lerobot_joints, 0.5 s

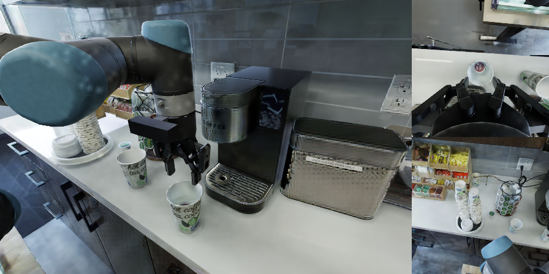R joints -229 -89 100 -101 -90 126, 428 -283 165, 0 0 -100, -9 100 0, 62. Camera 169 -544 457, 71 52 -48, 58 -81 -3
{"j1.pos": -228.6, "j2.pos": -88.7, "j3.pos": 99.6, "j4.pos": -100.9, "j5.pos": -90.2, "j6.pos": 126.4, "grip.pos": 73}

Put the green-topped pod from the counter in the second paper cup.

{"j1.pos": -216.3, "j2.pos": -90.5, "j3.pos": 102.6, "j4.pos": -103.5, "j5.pos": -90.8, "j6.pos": 139.6, "grip.pos": 73}
